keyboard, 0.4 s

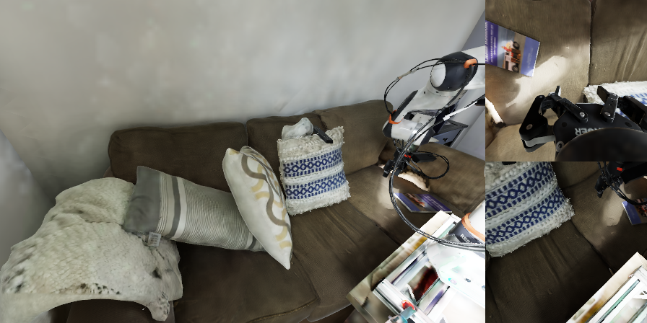R 838 639 847, -9 99 -8, -94 -12 -33, 88. Camera 986, 2 56 83, 100 -4 0

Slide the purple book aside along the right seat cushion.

> d35 f29 w19 i2 e1 l3
